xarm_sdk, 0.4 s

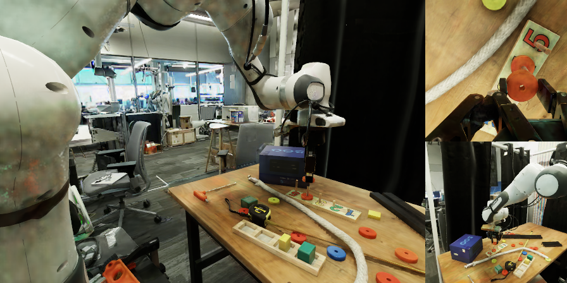R 682 -22 93, -1 0 -100, 91 41 0, 36. Camera 34 -300 355, 64 74 -21, 75 -66 -3
arm.set_servo_cartesian([682.5, -22.1, 93.3, -179.8, -0.2, 114.4])
arm.set_gripper_position(366)

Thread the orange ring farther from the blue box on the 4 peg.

arm.set_servo_cartesian([693.5, -18.3, 73.5, -180.1, -0.1, 109.9])
arm.set_gripper_position(2)
